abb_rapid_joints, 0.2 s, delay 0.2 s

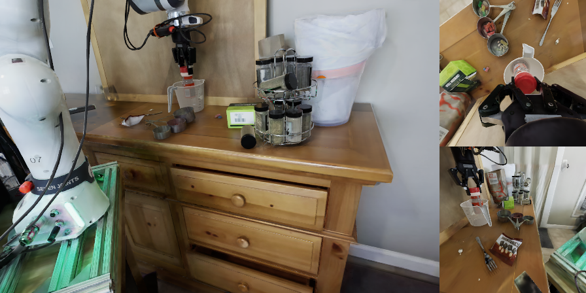R joints 22 16 27 -106 -9 117 33, 418 443 168, -1 -2 -100, -35 94 -2, 53. Camera 212 -599 351, 26 85 -46, 94 -33 -9
MoveAbsJ [22.3,15.8,26.8,-106.1,-9.4,117.5,32.8], vmax, fine, tool0;
g_MoveTo 52.9;

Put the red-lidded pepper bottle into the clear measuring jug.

MoveAbsJ [22.9,19.2,26.0,-109.3,-11.3,125.0,34.2], vmax, fine, tool0;
g_MoveTo 13.1;
